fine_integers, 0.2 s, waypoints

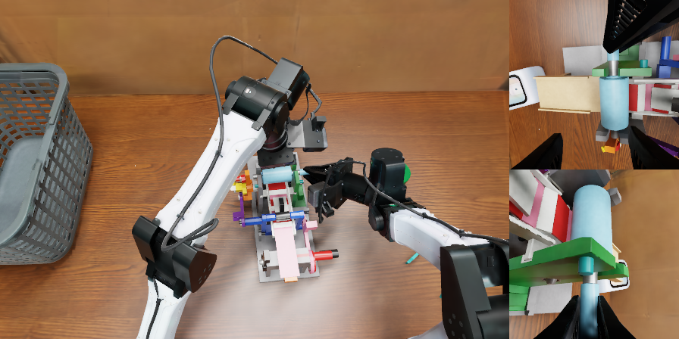R 403 -89 144, 53 77 -36, 52 4 85, 13. L 406 -14 236, 25 -17 -95, -97 -9 -24, 49. Camera 20 36 866, 48 0 -88, -2 -100 -1
40339,-8898,14449,12217,21865,17087,1336,40598,-1358,23637,-22392,20828,-4739,4852

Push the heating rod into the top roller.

40204,-8748,14484,12160,21931,17132,3084,40604,-1356,23643,-22385,20823,-4756,4819
